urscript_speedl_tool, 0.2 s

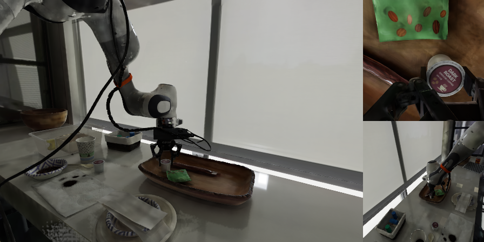R -60 360 743, 0 100 0, -98 0 -18, 49. Camera 407, 1 21 98, 100 -3 0

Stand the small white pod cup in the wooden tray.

speedl(in_tool([0.000, 0.000, 0.000, 0.00, 0.00, 0.00]), a=5)
rq_move(206)
